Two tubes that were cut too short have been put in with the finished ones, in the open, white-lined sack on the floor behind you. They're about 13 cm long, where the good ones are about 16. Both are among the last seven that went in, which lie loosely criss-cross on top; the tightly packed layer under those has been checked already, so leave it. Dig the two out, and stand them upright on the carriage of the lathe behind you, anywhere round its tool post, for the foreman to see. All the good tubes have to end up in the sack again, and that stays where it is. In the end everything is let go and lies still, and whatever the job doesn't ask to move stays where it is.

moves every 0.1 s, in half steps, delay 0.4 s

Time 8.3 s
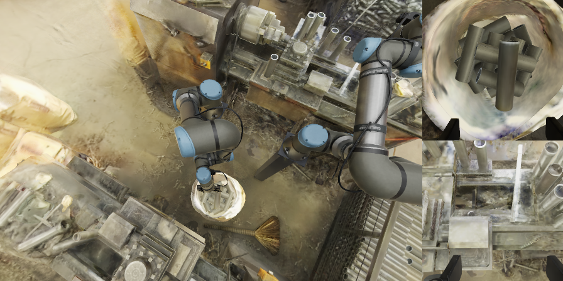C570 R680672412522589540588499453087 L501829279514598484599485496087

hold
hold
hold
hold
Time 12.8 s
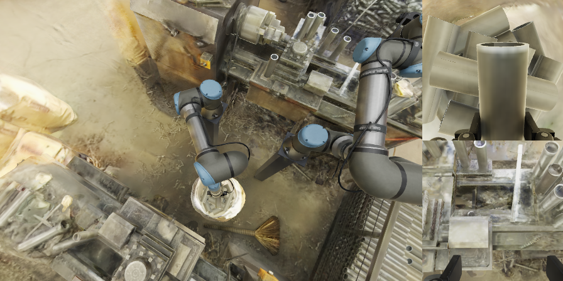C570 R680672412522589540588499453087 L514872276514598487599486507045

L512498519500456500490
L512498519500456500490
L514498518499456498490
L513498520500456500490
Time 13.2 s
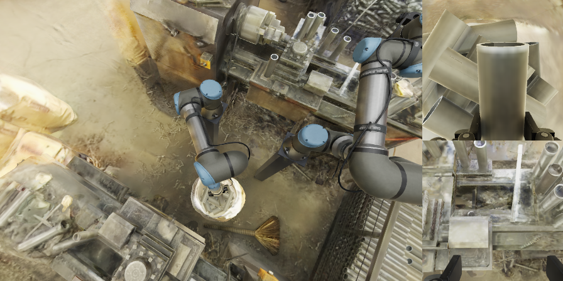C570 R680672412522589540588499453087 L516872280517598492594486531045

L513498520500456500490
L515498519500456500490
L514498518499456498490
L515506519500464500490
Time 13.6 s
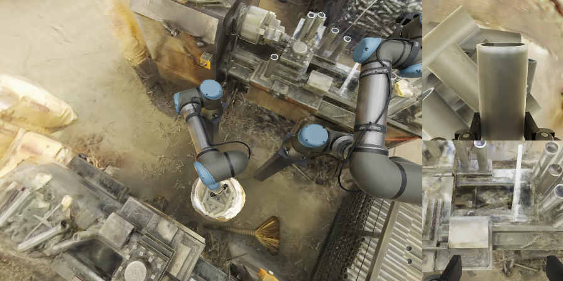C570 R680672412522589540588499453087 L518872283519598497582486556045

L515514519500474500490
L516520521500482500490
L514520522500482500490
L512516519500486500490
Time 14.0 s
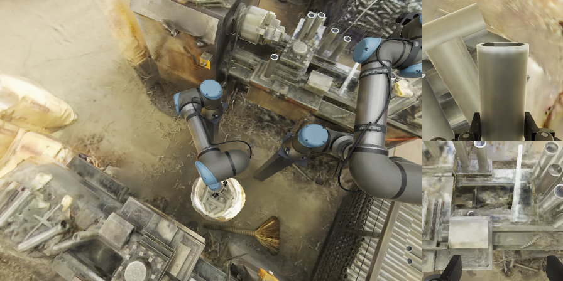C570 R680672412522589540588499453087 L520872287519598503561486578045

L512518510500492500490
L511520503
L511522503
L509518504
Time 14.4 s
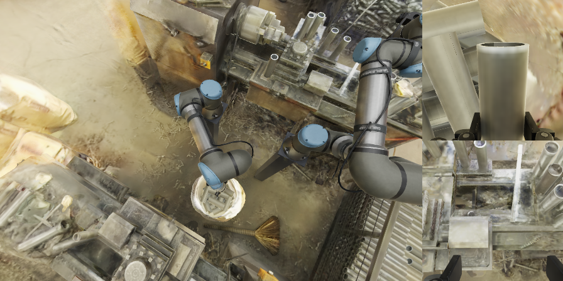C570 R680672412522589540588499453087 L523875290519598505553486584045

L508518503
L507516501
L507514501
L505512502
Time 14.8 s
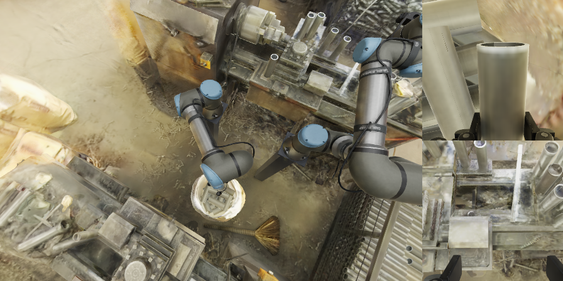C570 R680672412522589540588499453087 L525878291519598505551486585045

L505508502
L505508502
L504508500
L506510499
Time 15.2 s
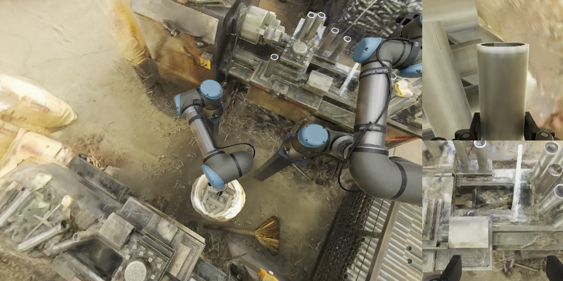C570 R680672412522589540588499453087 L526880291519598505551486585045

L504510498
L504508500
L504508500
L504506500
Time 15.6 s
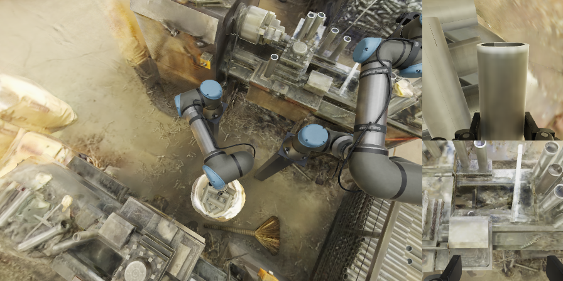C570 R680672412522589540588499453087 L526882291519598505551486585045

L503506501
L502504499
L501504497
L500504496
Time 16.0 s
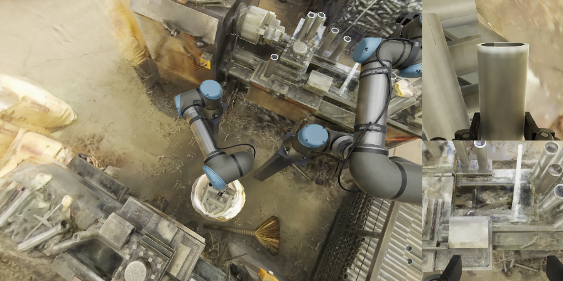C570 R680672412522589540588499453087 L527883291518598505551486585045

L500504496
L498504496
L498504496
L499504498
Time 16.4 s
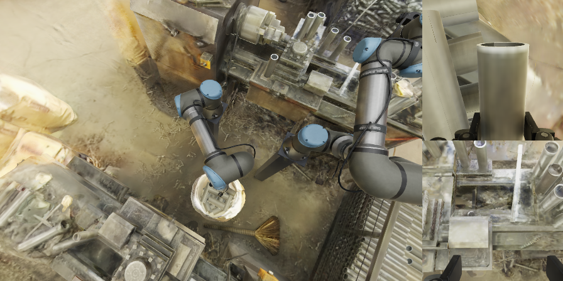C570 R680672412522589540588499453087 L527883290518598505551486585045

L501506497
L499504498
L499504498
hold
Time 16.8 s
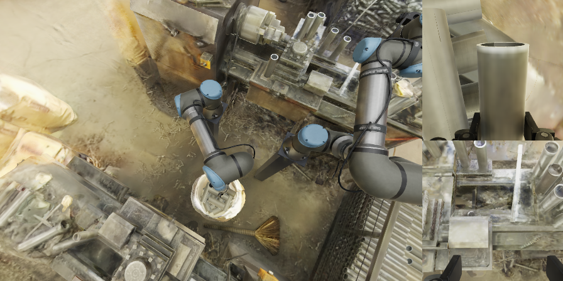C570 R680672412522589540588499453087 L527884289519598505551486585045

hold
hold
hold
L498502501500504500490
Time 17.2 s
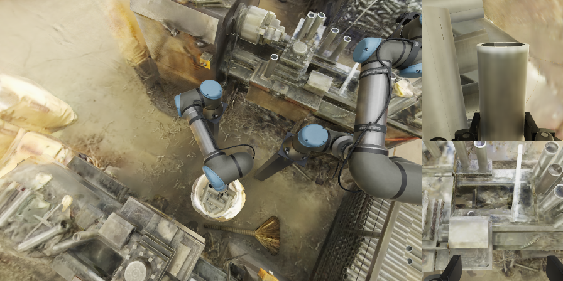C570 R680672412522589540588499453087 L527884289519598505551486585045

L498504501500508500490
L497502499500508500514
L498502501500504500507
L500500500500500500507
L500500500
L490454498
L482406496
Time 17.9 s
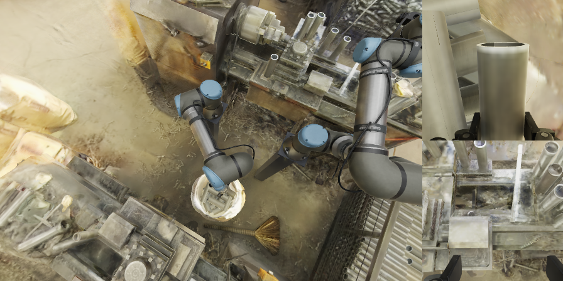C570 R680672412522589540588499453087 L527885289519598504554486583049

L486418494
L495466496
hold
hold
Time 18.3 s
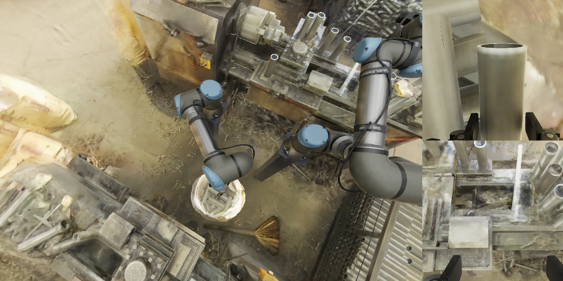C570 R680672412522589540588499453087 L526880289519598504554486583052

hold
L497502495501498502500
L487508475501496511500
L474514446501492520500
L463512420503488528500
L459502409505484531500
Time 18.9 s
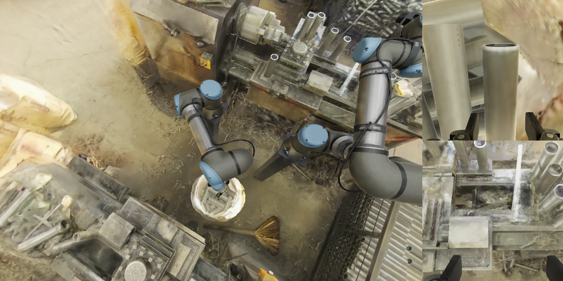C570 R680672412522589540588499453087 L525873288519598505553486583052

L454490407506484533500
L456482412507484530500
L464478426507486526500
L477480451504490516500
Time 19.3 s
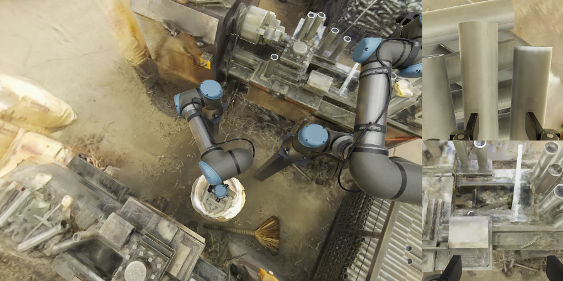C570 R680672412522589540588499453087 L520876279505600507550491586052

L491488478500496509500
L498496492
L501498497
hold
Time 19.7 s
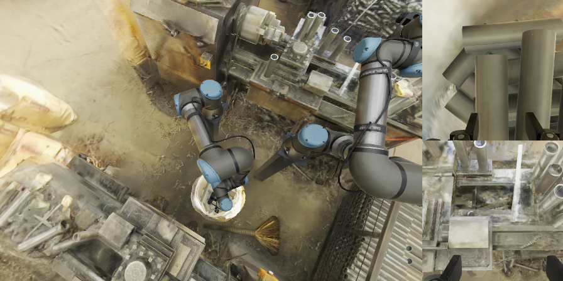C570 R680672412522589540588499453087 L512872263485598512542496591052

hold
hold
hold
L498510501
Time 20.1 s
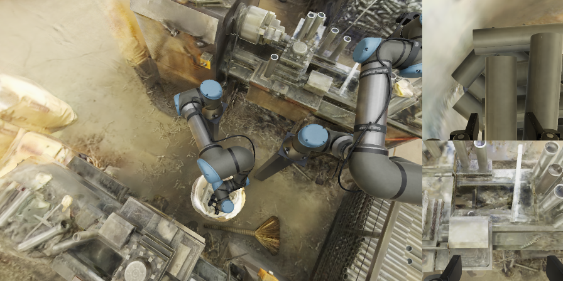C570 R680672412522589540588499453087 L511872263484598511542497591052

L496522502499502498500
L493532504
L493528504
L496528505
L496530505
L494534505
L493534504
L494532505
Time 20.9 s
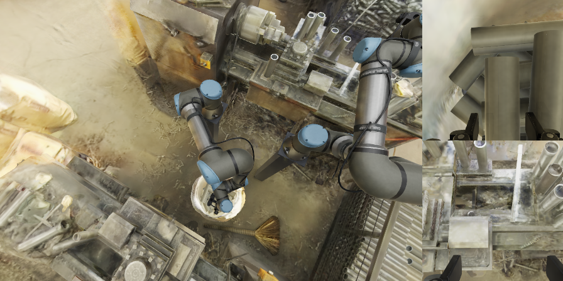C570 R680672412522589540588499453087 L511877263484598511543497590052

L496522505
L497512504
L498504501
hold
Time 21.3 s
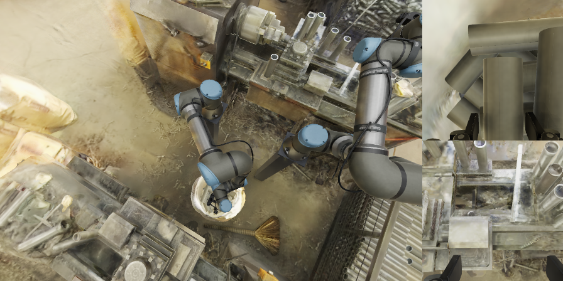C570 R680672412522589540588499453087 L510883263485598511543497590052

L498502501502500499460
L498502501502500499460
L498502501500500500460
L499500503500500500460
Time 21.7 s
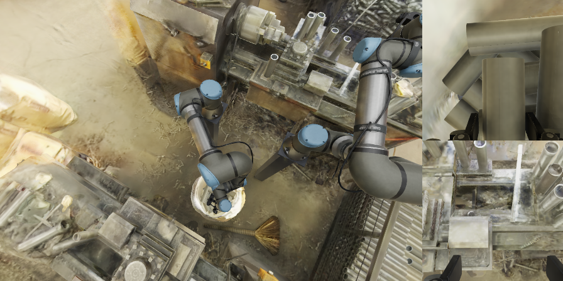C570 R680672412522589540588499453087 L510884264485598511543497590052

L499500503500500500460
L499500503500500500460
hold
hold
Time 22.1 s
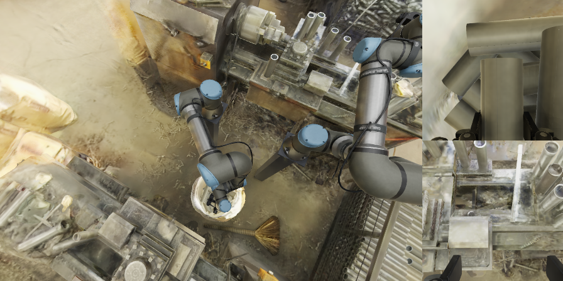C570 R680672412522589540588499453087 L509884264485598511543497590044

hold
hold
L500452500
L500404500
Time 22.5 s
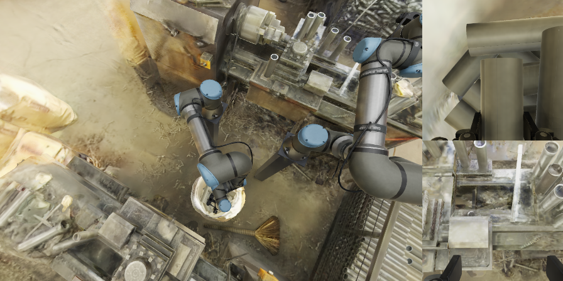C570 R680672412522589540588499453087 L509884264485598511543496590044

L503364496
L502364495
L505368504
L506372512
L506420512
L504464503
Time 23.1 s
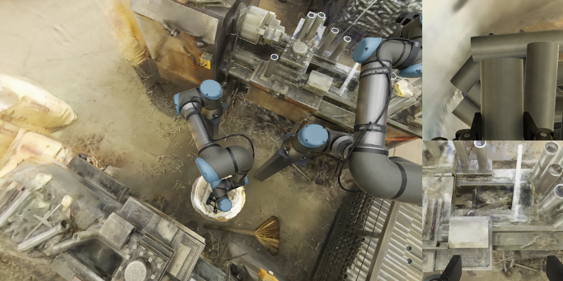C570 R680672412522589540588499453087 L509864265485598511543496590044

hold
hold
L497466499492508497490
L493434499483514493490
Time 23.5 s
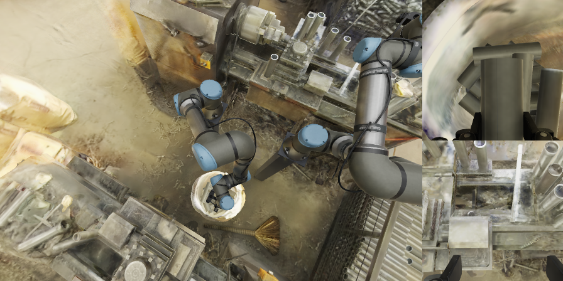C570 R680672412522589540588499453087 L510848266485598511543496590044

L470410500473520487490
L454410502469522484490
L431418507468524485490
L422426507466524486490
L414432509466524486490
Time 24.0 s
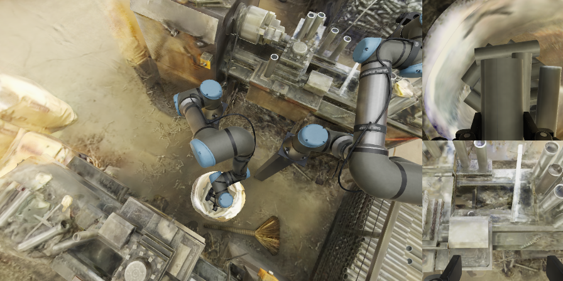C570 R680672412522589540588499453087 L508839267489599503549503587044

L414432509466524486490
L414432509468524485490
L412434510468524485490
L412432510467524484490
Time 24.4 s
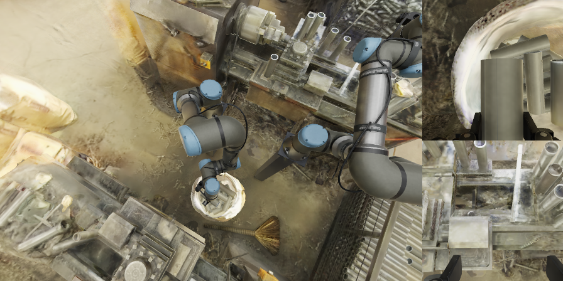C570 R680672412522589540588499453087 L496827268496599486561514578044

L412432510465524485490
L414430509466524486490
L412432510466524486490
L413434511468524485490
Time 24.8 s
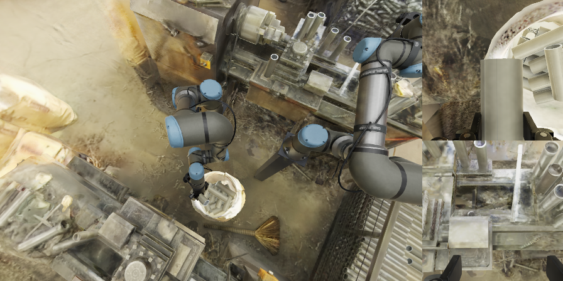C570 R680672412522589540588499453087 L478813271502593463575523562044

L411434510468524485490
L413434511468524485490
L412434512468524485490
L413434514466524486490
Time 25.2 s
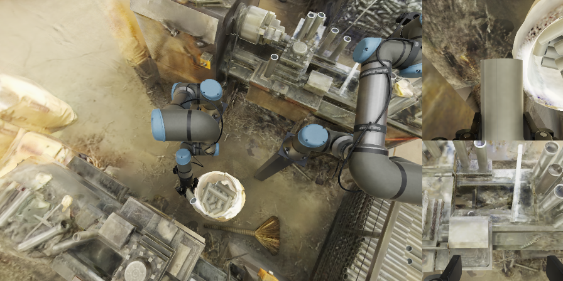C570 R680672412522589540588499453087 L462801273503582443586527544044

L412434512468524485490
L415432506466524486490
L417430501468522485490
L425430490466522486490
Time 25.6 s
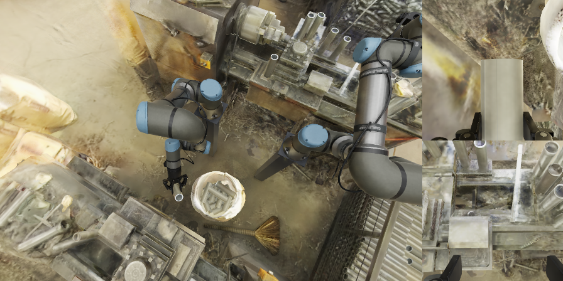C570 R680672412522589540588499453087 L446789275500568427593526524044

L429430481468524485490
L439428464466524486490
L441428456468524485490
L451426440466524486490
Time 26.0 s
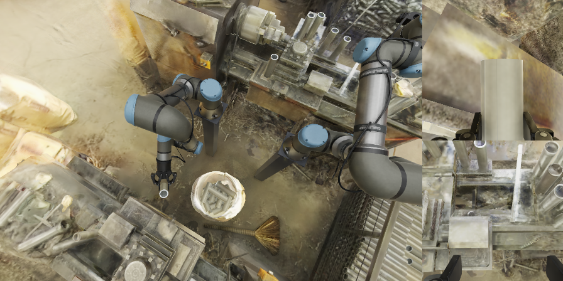C570 R680672412522589540588499453087 L432778276494554416597521507044

L457424430466524486490
L470430425468522487490
L475438430473518487490
L487464457485510492490
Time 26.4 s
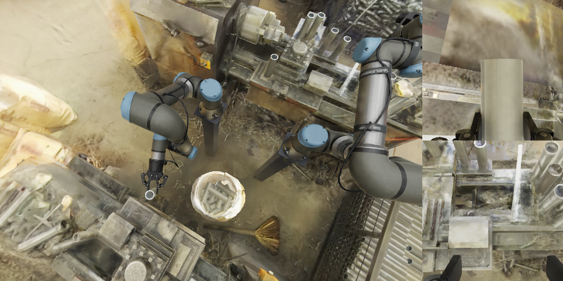C570 R680672412522589540588499453087 L419763268484534407599510486044

L495484482495504498490
hold
hold
L499496498
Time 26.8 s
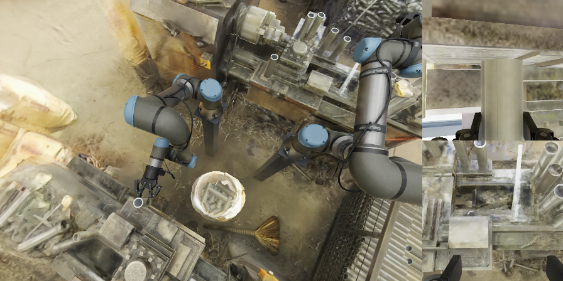C570 R680672412522589540588499453087 L415753256475520405597500475044

L499496498
L499496498
hold
hold
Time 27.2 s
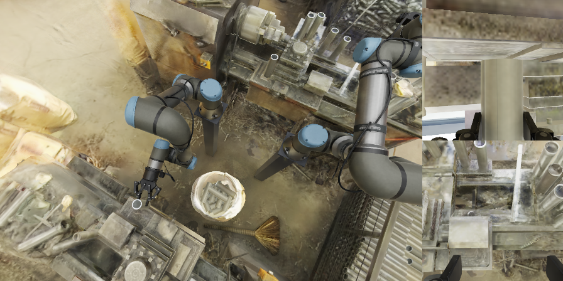C570 R680672412522589540588499453087 L415752255474520405596500474044

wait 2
L491510469
L475528414
L469536392
L482526431
L494510480
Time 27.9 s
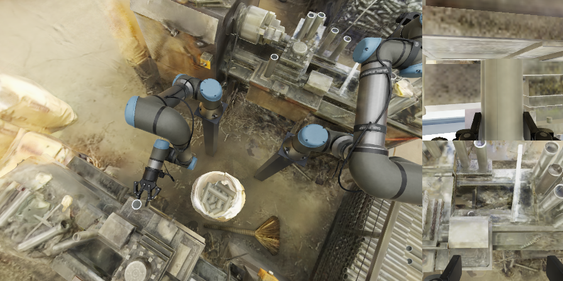C570 R680672412522589540588499453087 L415752255474519405596500474044

L501504502
L501504502
L501504502
L501504502
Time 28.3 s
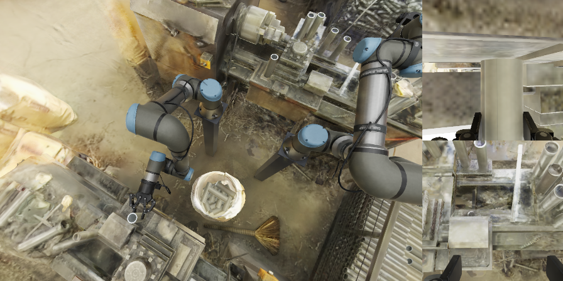C570 R680672412522589540588499453087 L410756240474519405596500474044

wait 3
L500502500
L500504500
L500506500
L500506500
L499504498
L499504498
L499504498
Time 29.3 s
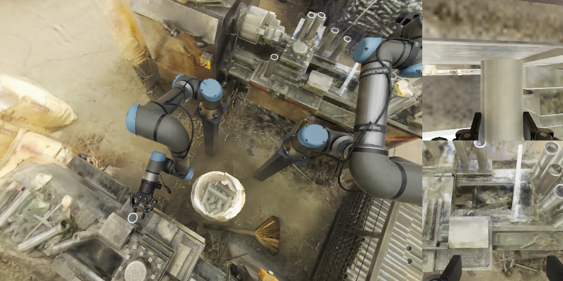C570 R680672412522589540588499453087 L410757241474520405596500474043

L500504500
L500504500
L500506500
L500500500
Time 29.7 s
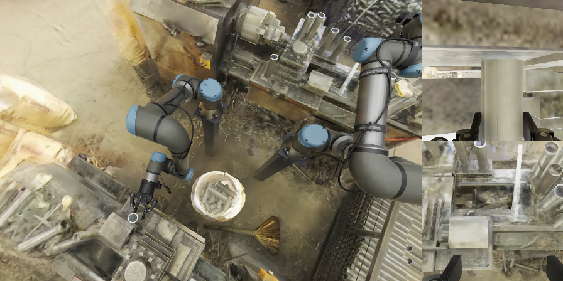C570 R680672412522589540588499453087 L410758241474520405596500474043

hold
hold
hold
L500500500500500500523
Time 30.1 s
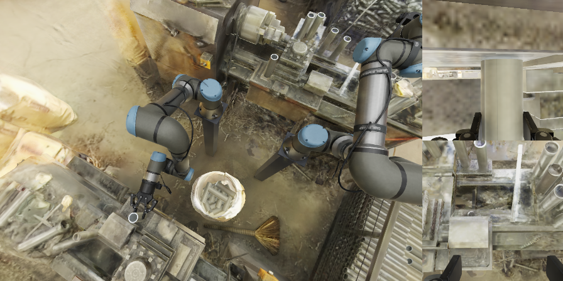C570 R680672412522589540588499453087 L410758241474519405596500474043

L500500500500500500523
L500500500500500500523
L500500500500500500517
L511472539500500500505
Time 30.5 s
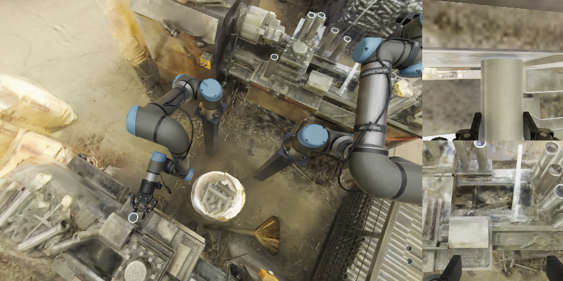C570 R680672412522589540588499453087 L410758241474519405596500474043

L520446577
L528424605
L527424603
L530426604514500497484
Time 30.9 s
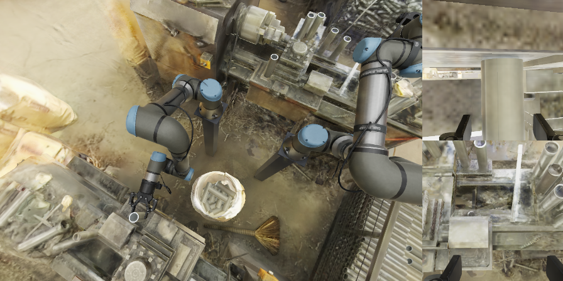C570 R680672412522589540588499453087 L411758242474520405596500474066

L530428604530500493484
L530426604542500489484
L528426605541500488500
L516452566525500492500
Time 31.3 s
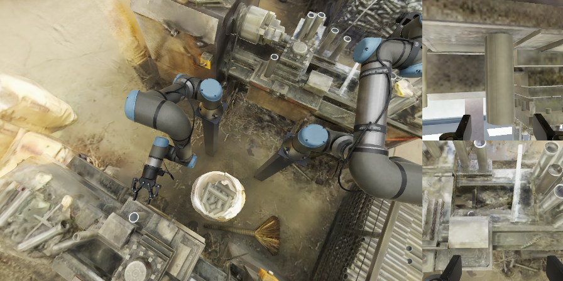C570 R680672412522589540588499453087 L416746259474521406596500473066

L506480529510500497500
hold
hold
hold
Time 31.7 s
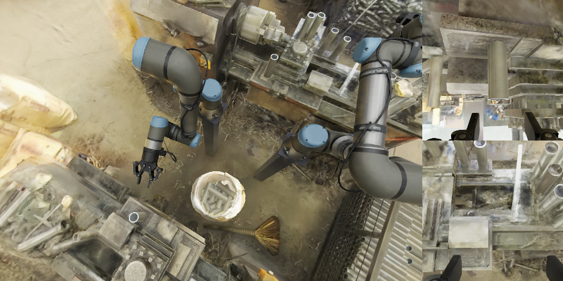C570 R680672412522589540588499453087 L421733278476544413596500473050

L508512489503496501500
L532548465513490502500
L570600434525478505500
L609654411537466510500
L649700404547454512500
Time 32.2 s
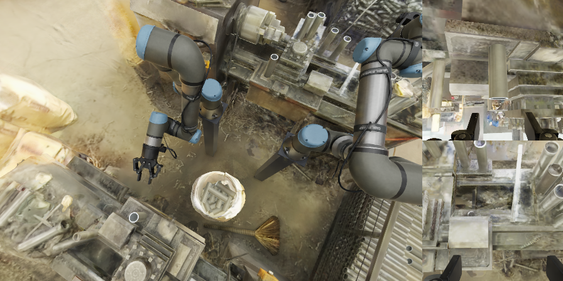C570 R680672412522589540588499453087 L421732280477546415596500473050

L683736414554444517500
L625658450535462511500
L638672471537458515500
L667706492544448520500
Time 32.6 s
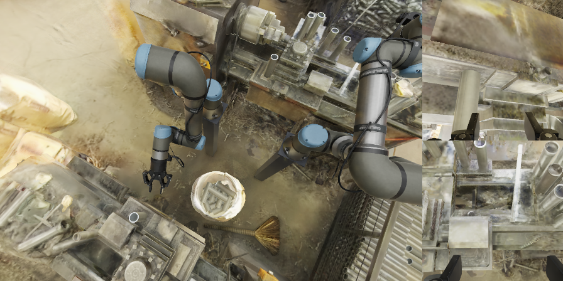C570 R680672412522589540588499453087 L439757265490563423599508494050

L647680496539454518500
L637674525535454520500
L646694550539446523500
L630668545533452521500
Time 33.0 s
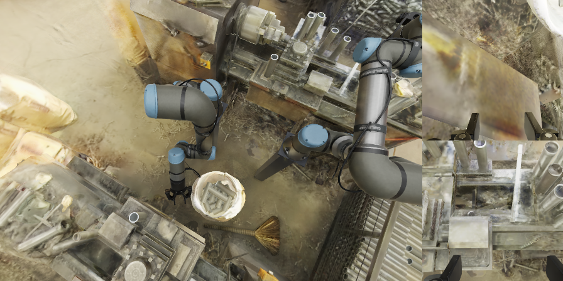C570 R680672412522589540588499453087 L469794257504582443595515528050

L604648561531456520500
L596648576531454520500
L612680602537444524500
L572632586528458519500
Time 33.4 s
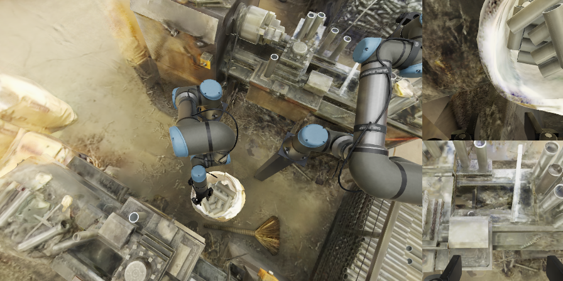C570 R680672412522589540588499453087 L495827264507594466578517560050

L539580558516474514500
L516534526507488505500
L503510505
hold
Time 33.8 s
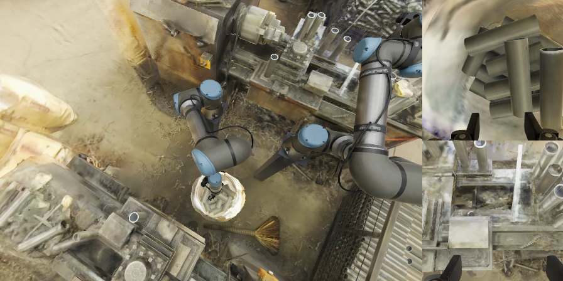C570 R680672412522589540588499453087 L511854279501599485555511582050

hold
hold
hold
L500530496
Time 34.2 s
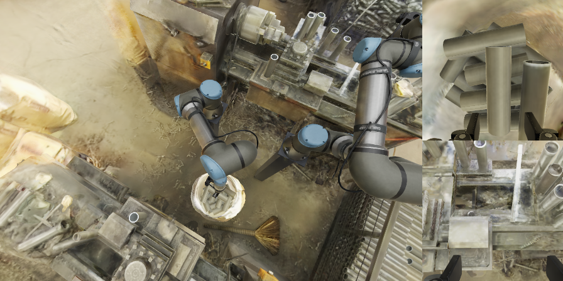C570 R680672412522589540588499453087 L513858282499599488551510585050

L501588488
L499610489
L497574495
L499520498
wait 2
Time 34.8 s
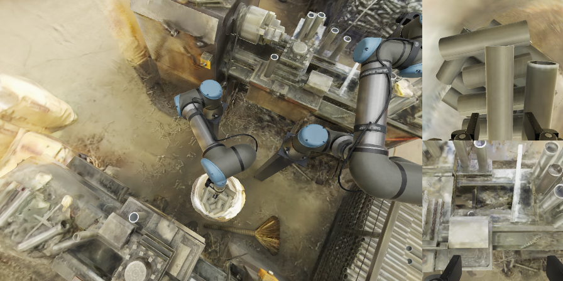C570 R680672412522589540588499453087 L513870281499599489551510586050

hold
L503510496
L502522495
L501532497
L499526498
L499526498
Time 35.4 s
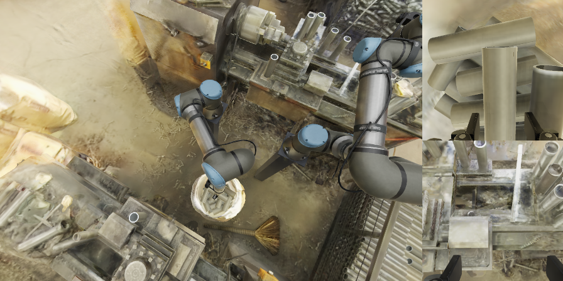C570 R680672412522589540588499453087 L513873280499599489551510586050

L499528498
L499534498
L499534498
L499530498
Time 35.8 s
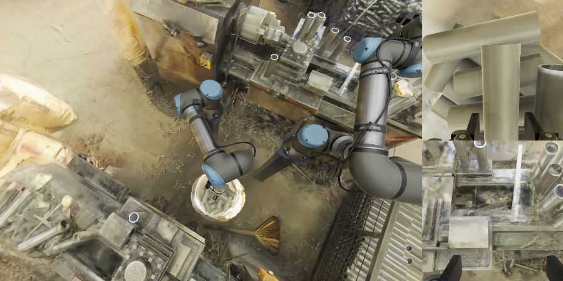C570 R680672412522589540588499453087 L513878279500599488551510585050

L498520501
L498510501
L497502504
hold
